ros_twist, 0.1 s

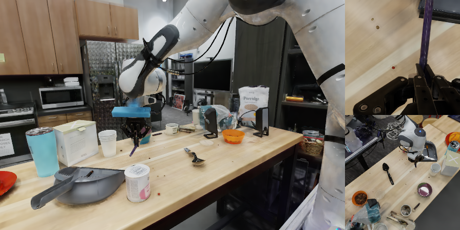R 623 201 88, 1 1 -100, 68 74 2, 9. Camera -27 520 385, 76 -60 -24, -63 -78 -2

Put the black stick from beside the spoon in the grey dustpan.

twist: {linear: {x: -0.016, y: 0.111, z: -0.013}, angular: {x: -0.01, y: 0.03, z: -0.06}}
gripper: {position: 0.000}
